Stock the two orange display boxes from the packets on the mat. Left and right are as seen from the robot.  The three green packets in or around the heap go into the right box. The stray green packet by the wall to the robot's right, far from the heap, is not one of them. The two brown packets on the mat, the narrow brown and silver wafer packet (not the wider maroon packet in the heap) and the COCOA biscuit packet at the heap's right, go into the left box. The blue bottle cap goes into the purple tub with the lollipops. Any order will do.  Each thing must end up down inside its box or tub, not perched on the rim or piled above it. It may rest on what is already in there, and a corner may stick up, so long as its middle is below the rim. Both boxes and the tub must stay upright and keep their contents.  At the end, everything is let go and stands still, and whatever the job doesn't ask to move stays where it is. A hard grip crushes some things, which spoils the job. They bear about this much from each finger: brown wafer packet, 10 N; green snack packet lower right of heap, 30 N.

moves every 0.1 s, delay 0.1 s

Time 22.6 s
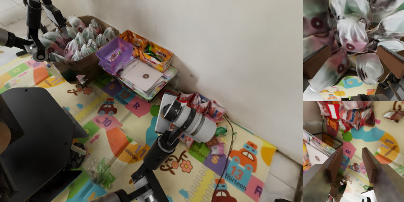C560 R515658323499592538478537410030e493660259 L355659470498600497573499432074e322652437

R555526492503499497505
R554526494503499497505
R555526495503499497505
R555525495504499497500
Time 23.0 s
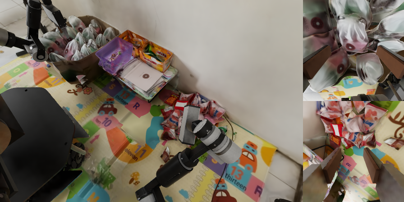C560 R541669320504590543482543411036e498662245 L355659470498600497573499432074e322652437

R554524495504499497500
R554524495504499498500
R555523495504499498506
R556523496504500497506
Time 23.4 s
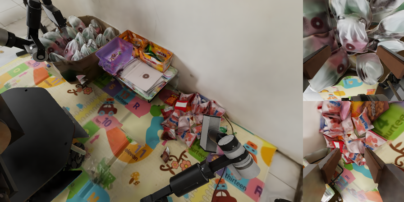C560 R566681318508587548488549413040e502659239 L355659470498600497573499432074e322652437

R556522496505500497505
R556521496505500497500
R556524497504500496500
R555527497504500496500
